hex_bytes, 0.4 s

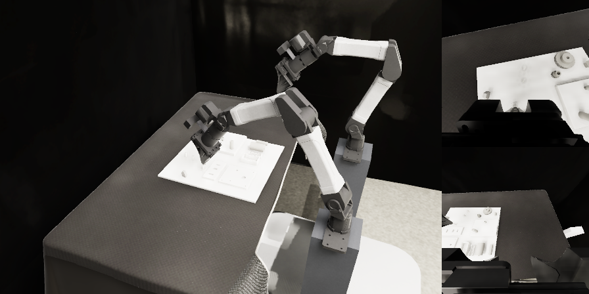R 256 601 1414, -67 68 28, 39 1 92, 74. L -60 773 1122, -49 80 35, 58 0 81, 12. Camera 819, 0 53 85, 100 0 0

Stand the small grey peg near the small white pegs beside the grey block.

8008008008008008000007DF806829800800800FDE
